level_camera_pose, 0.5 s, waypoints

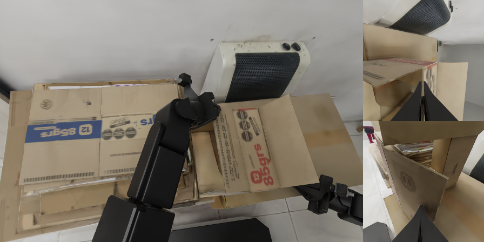R 404 601 67, -86 30 43, 44 -2 90, 0. L 157 500 255, 76 52 40, 54 -84 7, 2. Camera 733, 10 92 39, 99 -11 0
R601650267414530543544498590000 L539625314576552540554416507002

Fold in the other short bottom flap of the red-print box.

R590650277416530545547499588000 L539625314575552540554416507000
